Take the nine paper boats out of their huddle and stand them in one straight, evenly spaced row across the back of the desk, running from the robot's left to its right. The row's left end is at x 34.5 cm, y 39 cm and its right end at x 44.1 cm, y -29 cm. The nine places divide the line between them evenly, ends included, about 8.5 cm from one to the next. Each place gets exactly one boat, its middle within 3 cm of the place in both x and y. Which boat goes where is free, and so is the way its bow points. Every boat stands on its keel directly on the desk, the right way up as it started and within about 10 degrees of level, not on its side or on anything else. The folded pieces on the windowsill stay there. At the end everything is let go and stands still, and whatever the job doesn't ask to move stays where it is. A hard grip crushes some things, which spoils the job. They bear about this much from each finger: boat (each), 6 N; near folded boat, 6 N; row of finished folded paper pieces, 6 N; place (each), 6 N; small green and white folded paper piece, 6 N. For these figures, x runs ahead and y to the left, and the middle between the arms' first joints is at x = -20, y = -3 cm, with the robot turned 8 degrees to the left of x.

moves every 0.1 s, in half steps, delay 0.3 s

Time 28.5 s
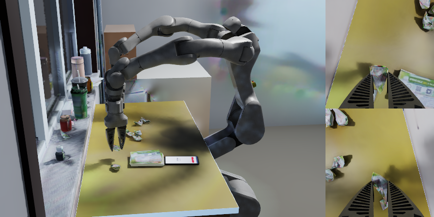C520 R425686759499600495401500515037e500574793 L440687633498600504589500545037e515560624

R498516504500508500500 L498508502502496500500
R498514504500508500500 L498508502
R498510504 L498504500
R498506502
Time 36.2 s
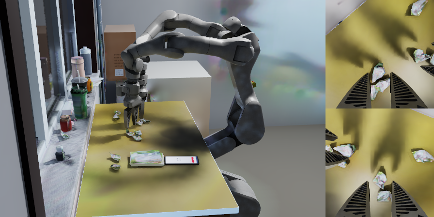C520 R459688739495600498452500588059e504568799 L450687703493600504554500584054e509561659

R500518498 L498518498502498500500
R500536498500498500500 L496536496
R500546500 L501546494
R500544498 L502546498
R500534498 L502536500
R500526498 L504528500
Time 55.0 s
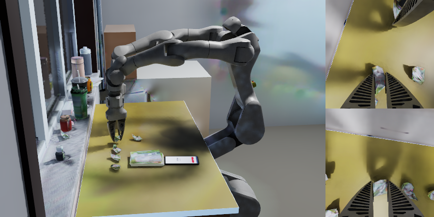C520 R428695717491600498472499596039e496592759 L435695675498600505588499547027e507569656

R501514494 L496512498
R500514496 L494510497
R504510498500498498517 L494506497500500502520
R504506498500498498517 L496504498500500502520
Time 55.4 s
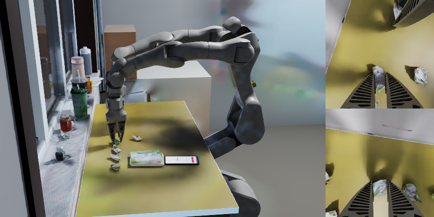C520 R428697716492600498472500596039e496594758 L435698675498600505588499547027e507571657

R504504496500500500510e500496502 L496502498500500502511
R504504496e497492510
R494496495
R496500500
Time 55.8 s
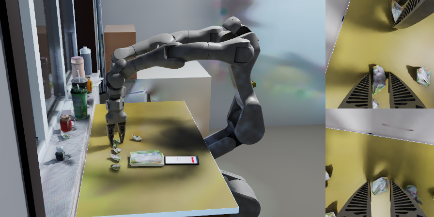C520 R428699716492600498471500596053e497595755 L435699674497600504588500547045e507572657

R506506499
R504502496
hold
hold
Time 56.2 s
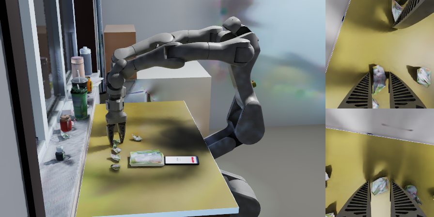C520 R428699716492600498472499596054e497595757 L435699674497600504588500547046e507572656

hold
hold
hold
R500478500 L498480502
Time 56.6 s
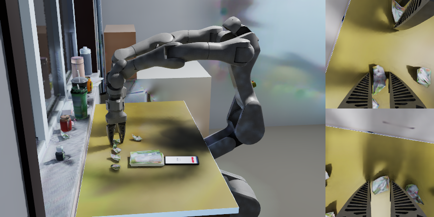C520 R428699716492600498471499596054e497594757 L435699674497600504588500547046e507571656

R500454500 L498460502
R501424508500496500500 L504438502500496500500
R506410517500490500500 L511428507500494500500
R520426536500488500500 L525444515498490500509
R531448550500488502500 L536466520498488502509
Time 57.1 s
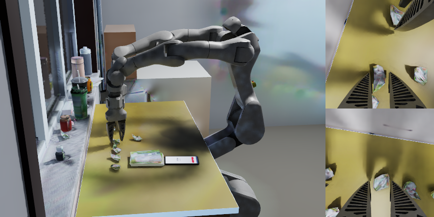C520 R429694716493600498471500596054e496591760 L435695675497600505588500548046e507568655

R534458556500490502500 L546480523500486500505e506474462
R520470542500494502500 L531488509500492500500
R521484547500492502500 L531496507498490500500
R534494556502488500500 L540498520498488500500
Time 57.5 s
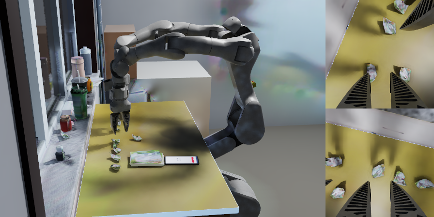C520 R435682722493600497463500593054e495579774 L441685680497600505584500554054e509560651

R542496559500488500500 L552502522498488498500
R524498537500494500500 L533506508498492498500
R521498532500494500500 L528506505498492498500e504484504
R522498535500490500500 L529504513500490500500e505476509
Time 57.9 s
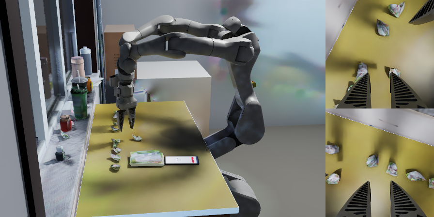C520 R441679731493600497456500590054e498574787 L448683684496600504580501560054e510558646

R524498535500492500500 L516494518500492504500
R523498529500494500500 L513496513500494502500
R514498520500494500500 L509500507500494502500
R510498515500494500500 L508504505e504480515
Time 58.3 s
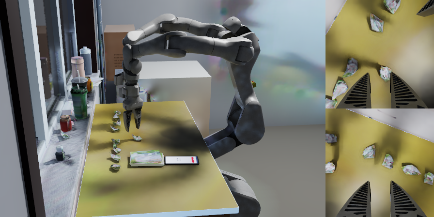C520 R446679738493600497452500588054e501573795 L455685687498600504575499566054e510556645

R511498513 L506508505500496500500e506478521
R511498513500496500500 L497500510502496502500
R509498513500494500500e509484511 L497502508500496502500
R509498513e507482509 L502506500500496502500e503490512
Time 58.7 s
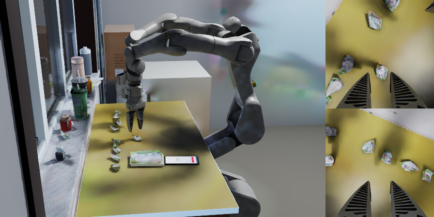C520 R449679742493600496449500586054e503573800 L458686688498600503573500569054e511555646

R505496511500496500500 L502508502500496502500e504488515
R505496509 L497502506
R505500511500496500500 L498502504500498502500
R503500508
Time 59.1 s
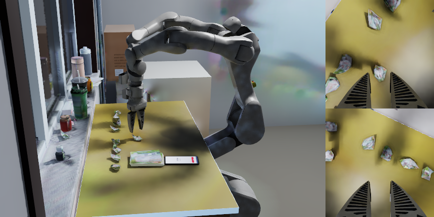C520 R451679744493600496446500584054e505571802 L459687689497600504570499571054e511553648

R504500502e502490500
Re500490498
R496498500
R498498502
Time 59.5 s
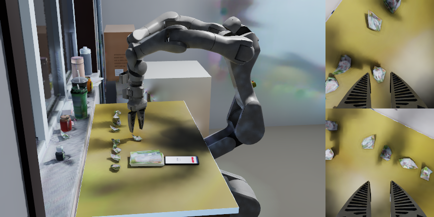C520 R452679745493600495445500584054e505571803 L459687690496600504570500572054e511552648

hold
hold
hold
hold
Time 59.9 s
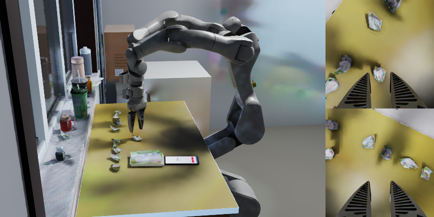C520 R452679745493600495445500583054e505570803 L459688689496600504570500572054e511552649

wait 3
L500516500500498500500
L500534500500494500500
L502544500
L502544500
L502536500
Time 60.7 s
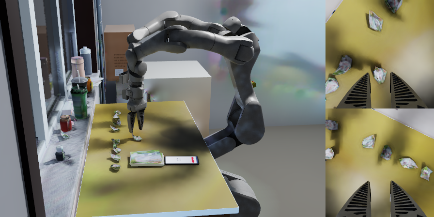C520 R452679745493600495445500583054e505570803 L459689689496600503569501573054e511553649

L500528498
L498518498
L498514498
L500510500
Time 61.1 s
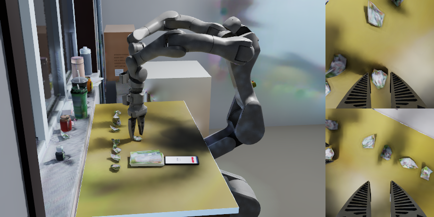C520 R452679745493600495445500583054e505570803 L459697690496600504568500574054e509558649

L500506500
L498504498500500500484e501498510
L498502498500500500484e501498510
L500498502500500500492
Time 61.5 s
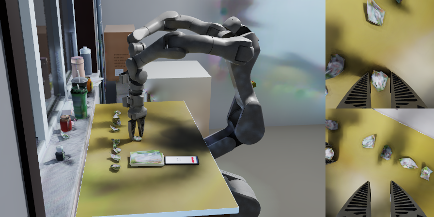C520 R452679745493600495445500583054e505570803 L459699690496600504568500574054e509559650

hold
hold
hold
L500482500
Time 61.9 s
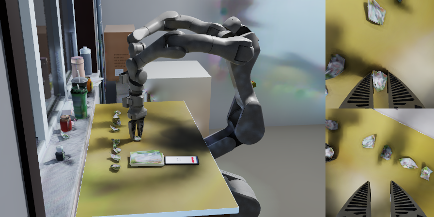C520 R452679745493600495445500583054e505570803 L459699689496600503568500574038e509558651

L500462500
L498438500
L500424500
L498448500
L498480500
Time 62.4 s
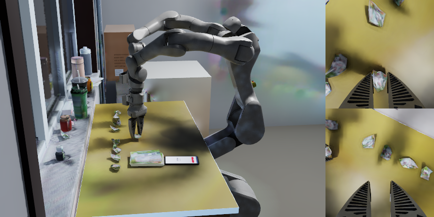C520 R452679745493600495445500583054e505570803 L459694689496600503567500574038e510556651

hold
hold
hold
L485490506502506500500
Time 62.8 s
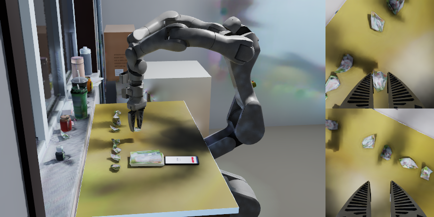C520 R452679745493600495445500583054e505570803 L458687689496600503567501574038e512551650

L466480512504512502500
L444486516504516504500
L436498519502516502500
L448504518502512502500e496522558
L447510520502510502500
L433510525504514504500
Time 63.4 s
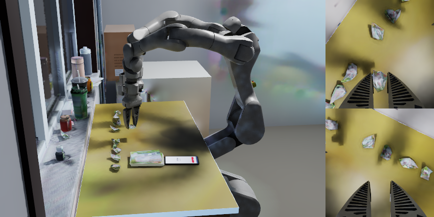C520 R452679745493600495445500583054e505570803 L450683692495600506574500568038e511552654

L435514525502514504500
L455530521502510502500
L472540519502508502500
L481542512502508502500
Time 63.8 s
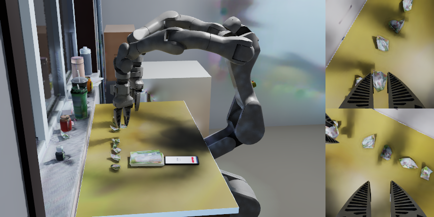C520 R452679745493600495445500583054e505570803 L439685695494599508579499562038e511559666

L485534508500506502500
L492528503
L498526504
L498522500
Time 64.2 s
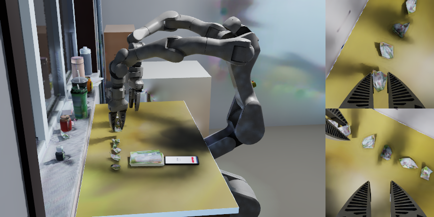C520 R452679745493600495445500583054e505570803 L433691698493599510582500558038e511570674

L498518500
L498516500e496514496
L498514500e497512494
L503516494
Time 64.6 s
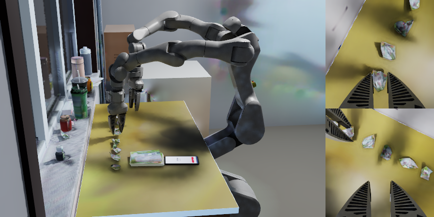C520 R452679745493600495445500583054e505570803 L432695698493599510582500557038e511575677

L503514494
L500512498
L500506498500500500517
L500504500500500500517
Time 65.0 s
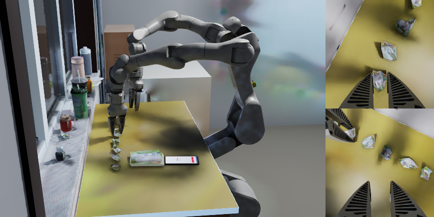C520 R452679745493600495445500583054e505570803 L432697698493599510582500557038e511577677

L498502500500502500510
hold
hold
hold
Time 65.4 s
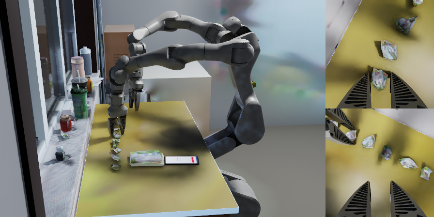C520 R452679745493600495445500583054e505570803 L432698698493599510582500557054e511578677

hold
hold
hold
hold
hold
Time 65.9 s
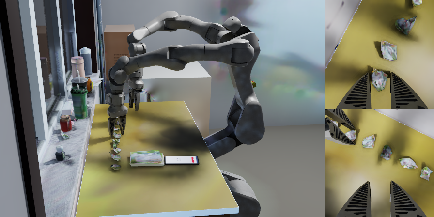C520 R452679745493600495445500583054e505570803 L432698698494599510582500557054e511578677

L500476500
L500452500
L505422492
L511404487
L529418473498498500500
L544444465
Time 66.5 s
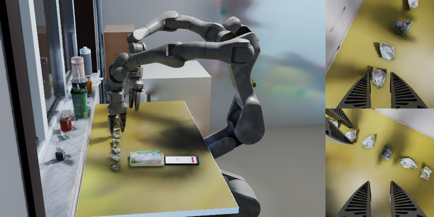C520 R452679745493600495445500583054e505570803 L433693699494599510583500556054e511573674

L553458461e506438408
L548472463498498498500
L544488467
L539496476
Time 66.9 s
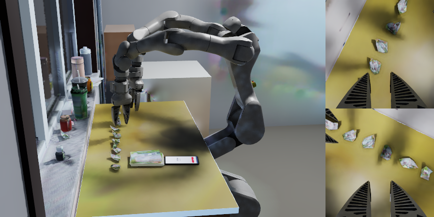C520 R452679745493600495445500583054e505570803 L440681694494599509583500556054e510557661

L530496481
L522494486
L517494490
L517496492e508480501
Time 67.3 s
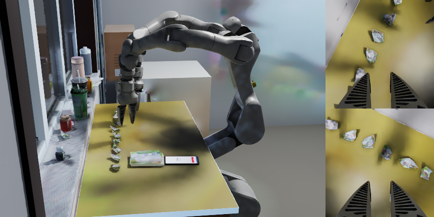C520 R452679745493600495445500583054e505570803 L448679689494600508583500556054e512551649

L517496494498498500500e507480507
L506490499
L510494499
L513496495
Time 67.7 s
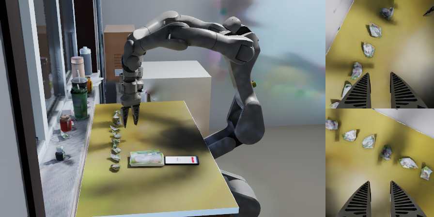C520 R452679745493600495445500583054e505570803 L451679686495600508582500557054e513549645

L513496495
L510496497e506486505
L506496499e505488511
L500492504
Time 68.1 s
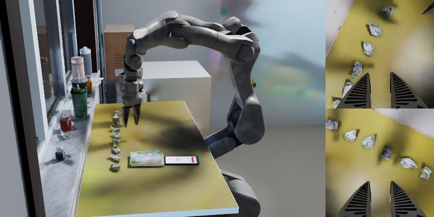C520 R452679745493600495445500583054e505570803 L453679685494600507582501557054e514547645

L501494506
L504498504
L504498502
hold
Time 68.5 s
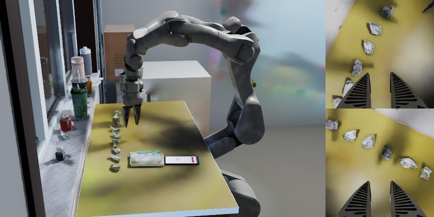C520 R452679745493600495445500583054e505570803 L453678684494600507582501557054e514545645

hold
hold
hold
hold
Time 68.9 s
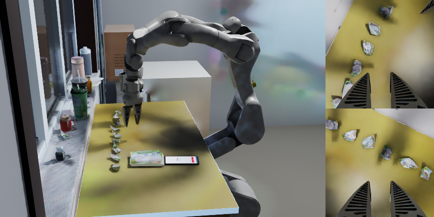C520 R452679745493600495445500583054e505570803 L454678685494600507582501557054e514545645

hold
hold
hold
hold
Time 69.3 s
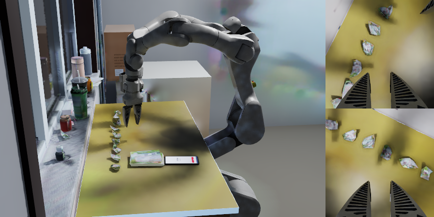C520 R452679745493600495445500583054e505570803 L454678685494600507582501557054e514545645

hold
hold
hold
hold
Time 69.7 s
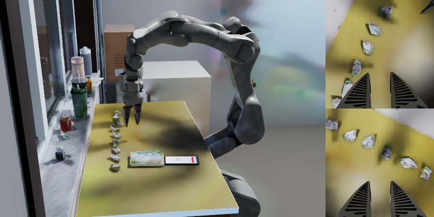C520 R452679745493600495445500583054e505570803 L454678685494600507582501557054e514545645

hold
hold
hold
hold
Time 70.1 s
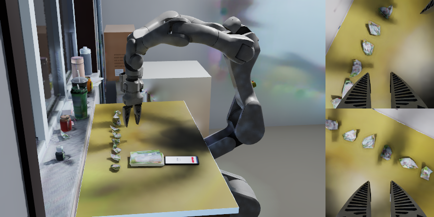C520 R452679745493600495445500583054e505570803 L454678685494600507582501557054e514545645

done
